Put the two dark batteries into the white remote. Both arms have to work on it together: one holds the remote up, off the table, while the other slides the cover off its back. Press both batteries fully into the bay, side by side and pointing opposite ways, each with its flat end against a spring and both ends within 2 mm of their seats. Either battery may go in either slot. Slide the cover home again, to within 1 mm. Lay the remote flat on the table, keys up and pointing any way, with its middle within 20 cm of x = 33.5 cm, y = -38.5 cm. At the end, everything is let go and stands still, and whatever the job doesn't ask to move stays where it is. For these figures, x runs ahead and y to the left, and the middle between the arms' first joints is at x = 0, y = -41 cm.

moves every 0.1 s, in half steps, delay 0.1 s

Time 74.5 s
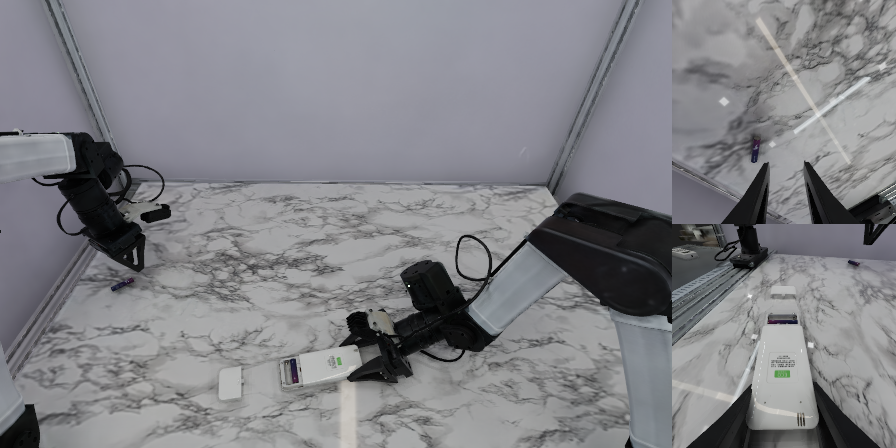C541 R507658343412545482480500598054 L403645386517599499580486442032

R501496504 L441488503521524508500
R501496502 L457492504519524508500
R501496502 L464494502519520508500
R501496502 L465492504519518508500
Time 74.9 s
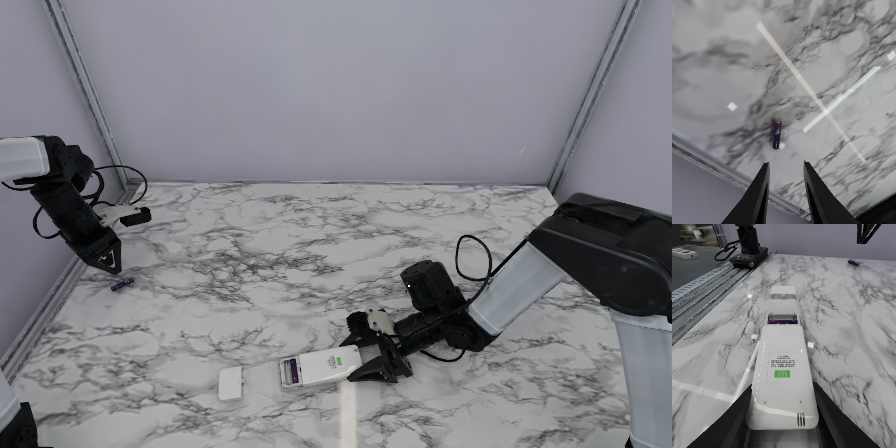C541 R507658343412545482480500598054 L393646386516599501574489434032

R501496504 L467492505517514507500
R501496502 L473488507517512507500
R501496502 L477488508514510508500
R501496502 L480488505514508508500
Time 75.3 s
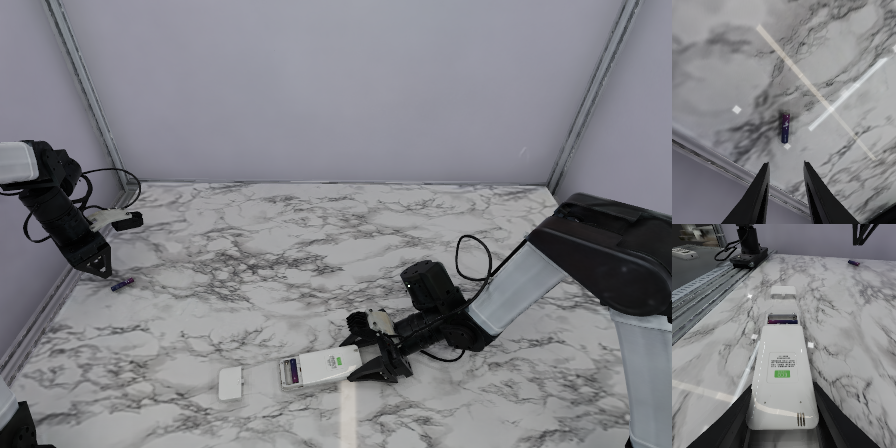C541 R507658343412545482480500598054 L389647385516599503570491430032

R501496504 L478488504514508508500
R501496502 L479488502513508506500
R501496502 L482486505513506506500
R501496502 L490482507511504505500
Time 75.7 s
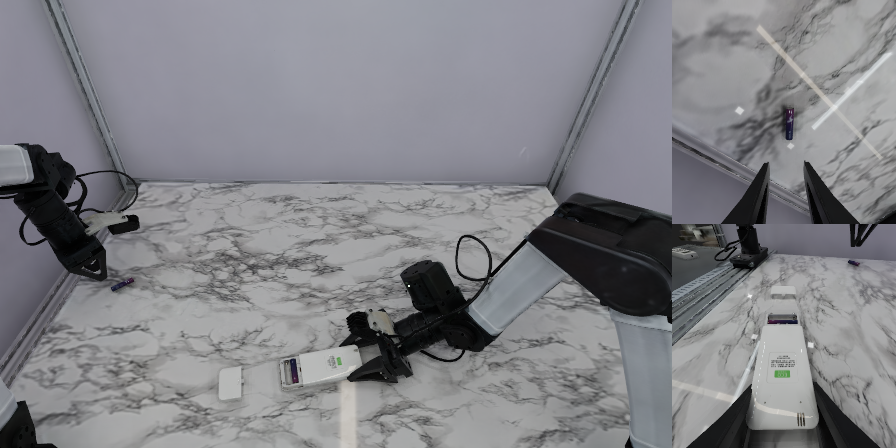C541 R507658343412545482480500598054 L387648385515599504568492427032

R501496502 L496482507511502505500
R501496504 L498482506511502505500
R501496502 L498482508511502505500
R501496502 L498484506509502505500
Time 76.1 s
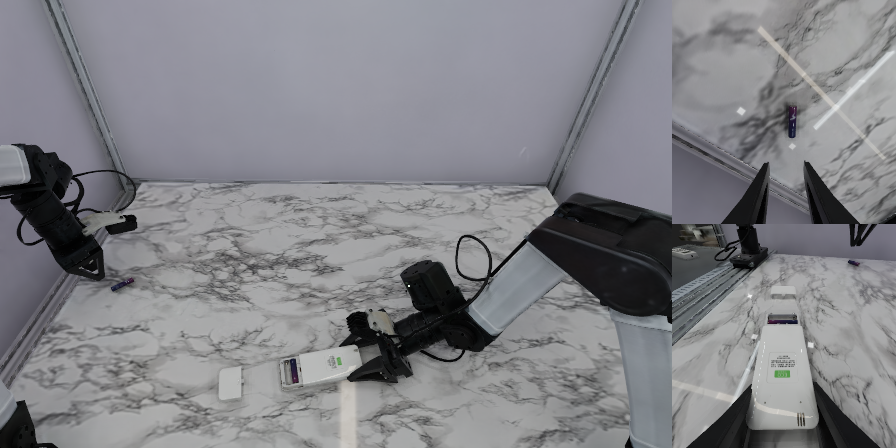C541 R507658343412545482480500598054 L386648385515599505568494427032

R501496502 L498488506507500504500
R501496504
R503496505
R501496502 L502504499
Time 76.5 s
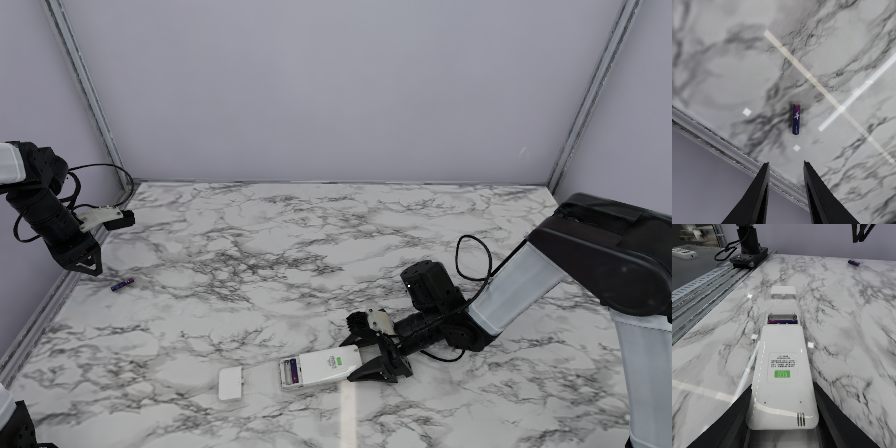C541 R507658343412545482480500598054 L385646385513599509568498426032

R501496502
R501496502
R501496502 L513520500505502491500
R501496502 L521536498511502484500
R501496502 L523534499511502484500
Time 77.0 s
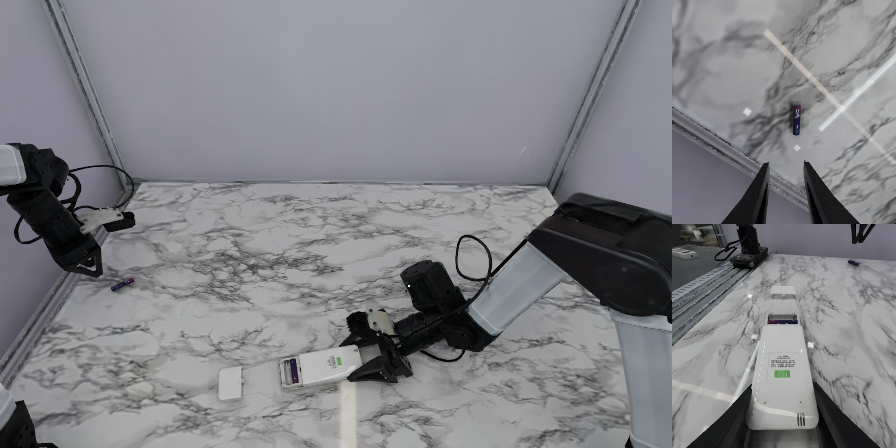C541 R507658343412545482480500598054 L386647385513599509568498426032

R501496502 L526528510516504482500
R501496502 L523516521522504481500
R501496502 L523516521523504480500
R501496502 L522514517520504481500
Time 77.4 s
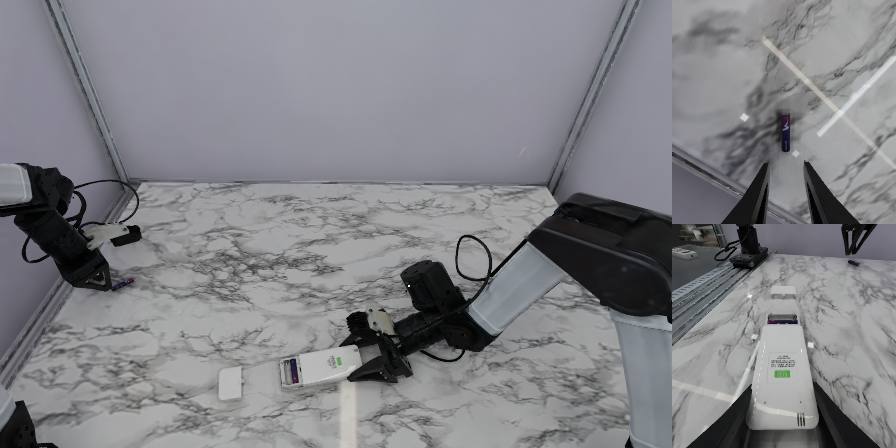C541 R507658343412545482480500598054 L389654383519598512567496426032

R501496502 L515508521517504484500
R501496502 L511506520514502487500
R501496502 L507506519511502491500
R501496502 L507512512507500492500
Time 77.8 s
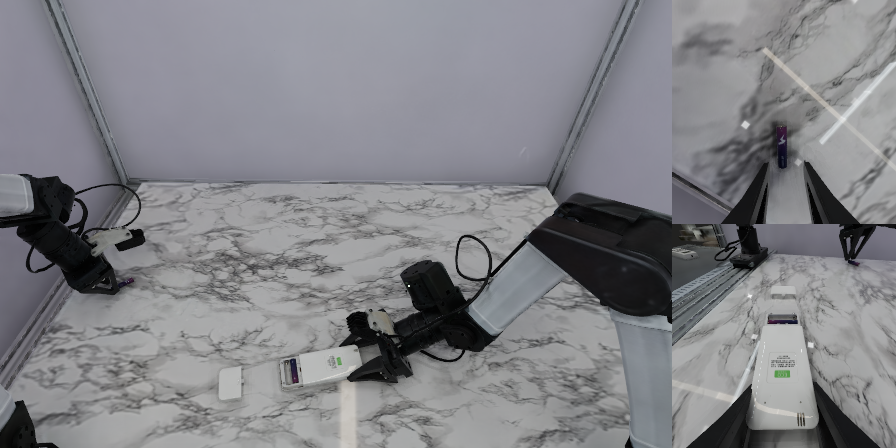C541 R507658343412545482480500598054 L390657384523596517566498425032

R501496502 L507516510505500491500
R501496502 L508514509503500490500
R501496504 L509512505503500490500
R501496504 L510512503500500492500
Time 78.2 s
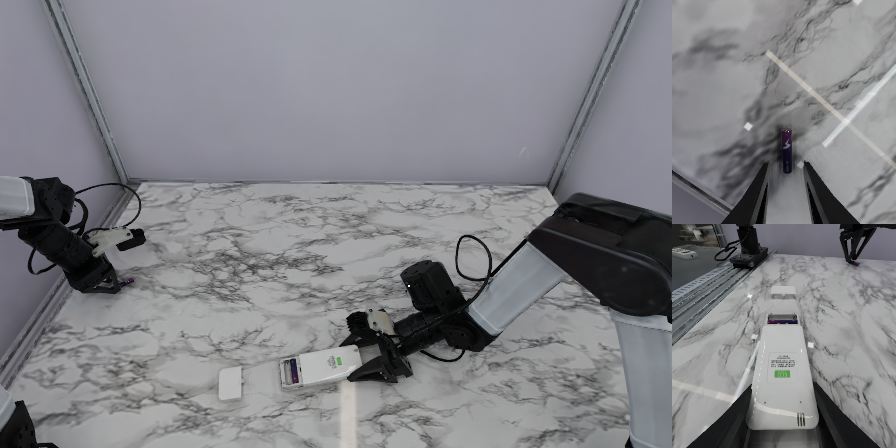C541 R507658343412545482480500598054 L390657385522596519566500424032

R501496504 L508512500498500491500
R501496502 L508510502498500491500
R501496502 L508508502498500491500
R501496502 L508510502498500491500
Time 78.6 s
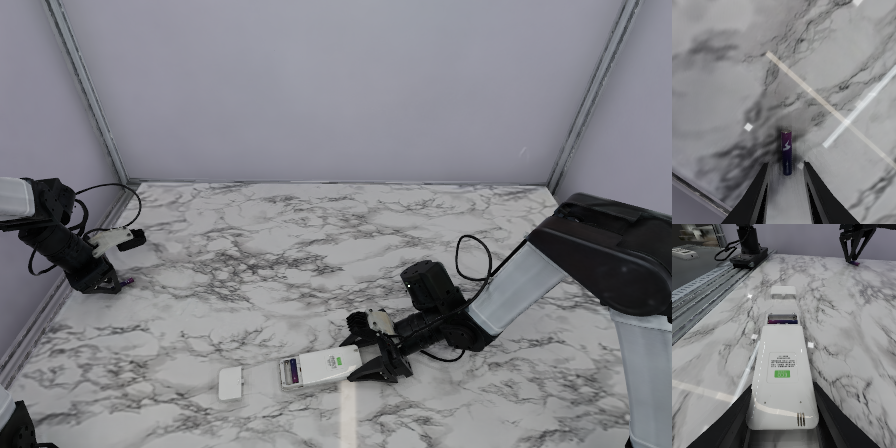C541 R507658343412545482480500598054 L391658385523595520565500424032

R501496502 L504508501500500494500
R501496502 L501506502
R501496502
R501496502
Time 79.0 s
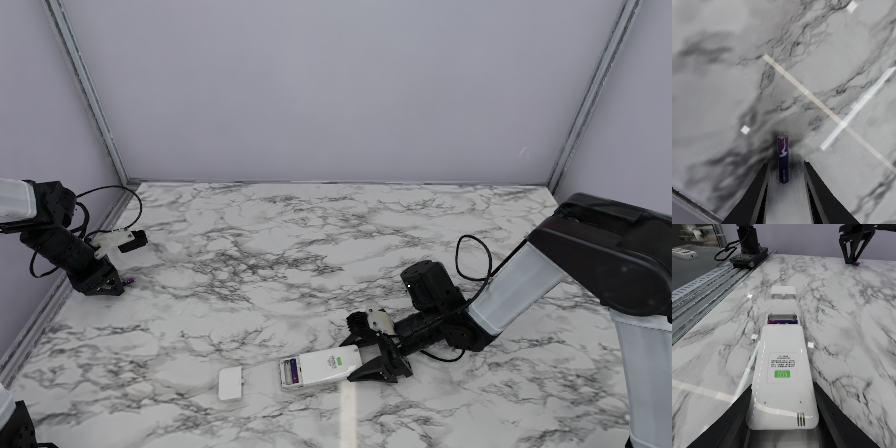C541 R507658343412545482480500598054 L392659385526595519565497424032

R501496502
R501496502
R501496502
R501490502 L498500499500500500495
R501486502 L498500499500500500495
R501486502 L498500499500500500490
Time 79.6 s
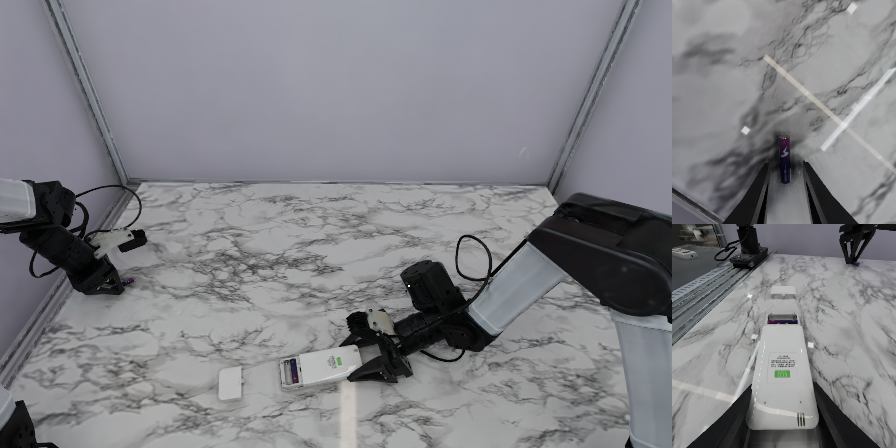C541 R507658343412545482480500598054 L392659385526594520566497425029

R501486504 L500500500500500500490
R501486504 L500500500500502500490
R499486504 L500500500500502500490
R499486504 L500488500500500500492
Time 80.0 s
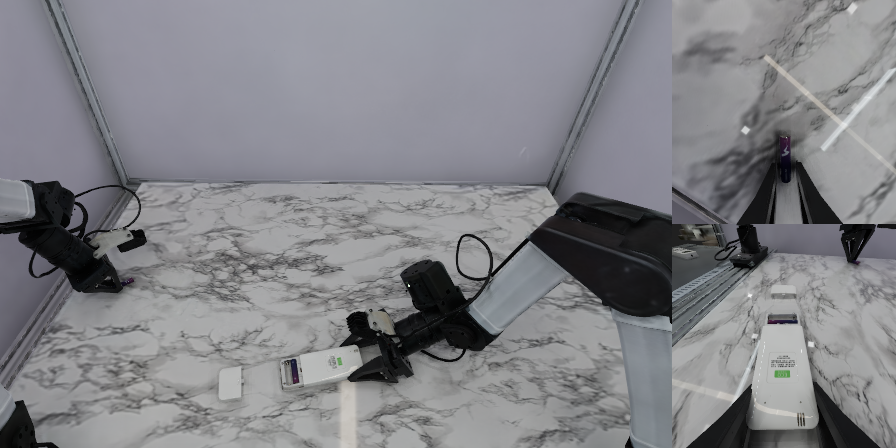C541 R507658343413545482480500598054 L391659385526594520566497425015

R499486504 L500474500500500500493
R499486504 L500450500500500500495
R499486504 L499428504500500500495
R499486504 L528420504496494499495
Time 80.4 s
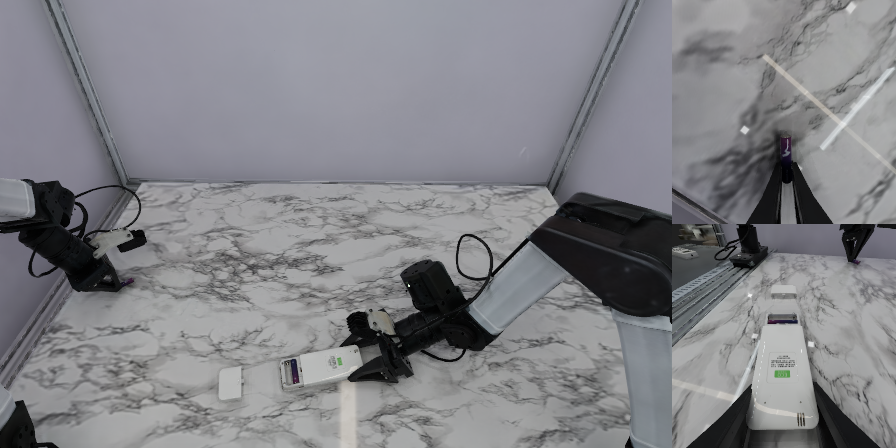C541 R507658343413545482480500598054 L391658385527595518565496424009

R499486504 L556420500492488500505
R499486504 L581428495488482499500
R499486504 L597444489484478499500
R501486504 L596456486481472501500
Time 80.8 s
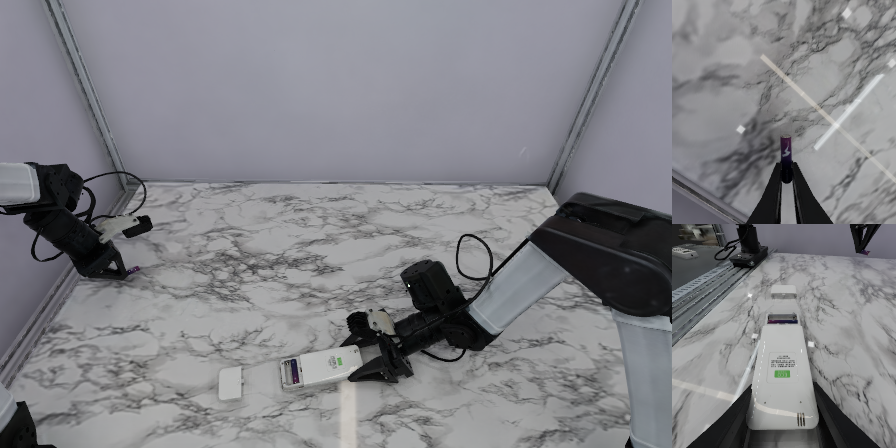C541 R507658343413545482480500598054 L399651386528595516567492426009

R499486504 L588464484480468503500
R499486504 L559466490486472506500
R499486504 L559466490488470507500
R501486504 L562466489489468509500
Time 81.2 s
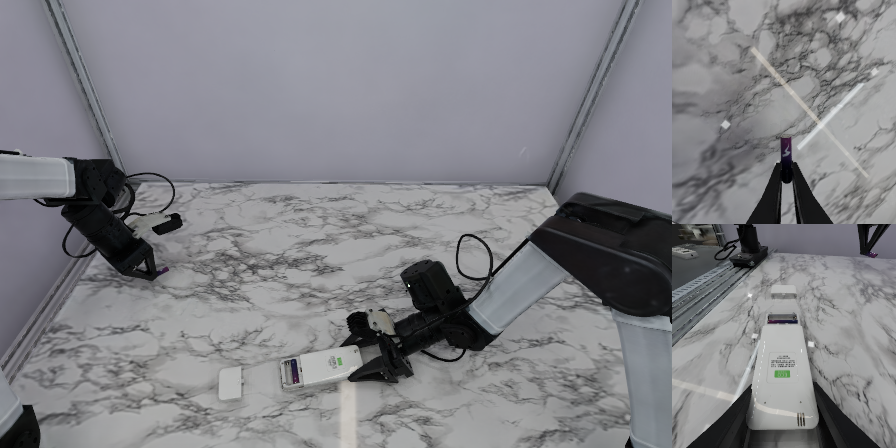C541 R507658343413545482480501598054 L413649384529595508573484434009

R499486504 L575468485486466511500
R499486504 L560468486491474510500
R499486504 L561468485491472510500
R499486504 L558472482490468512500
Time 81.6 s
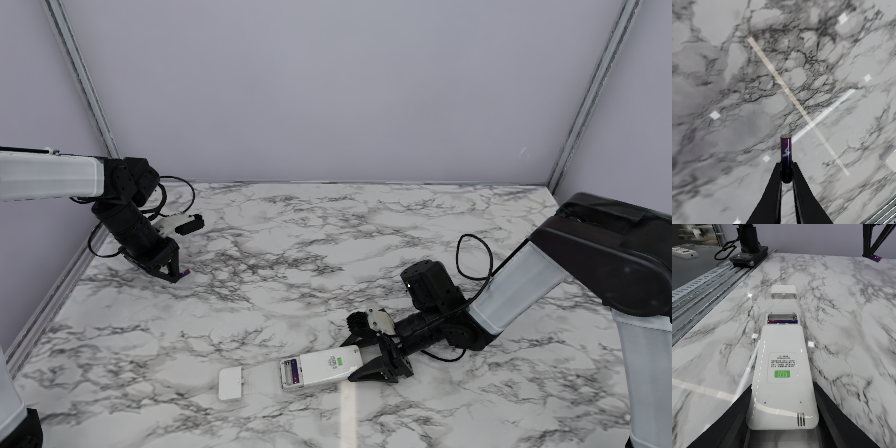C541 R507658343413546482480500598054 L425649381527596504579480442009

R499486504 L569472477490466514500
R499486504 L559472482494474513500
R501486504 L559474478494472513500
R499486504 L555478475492468514500
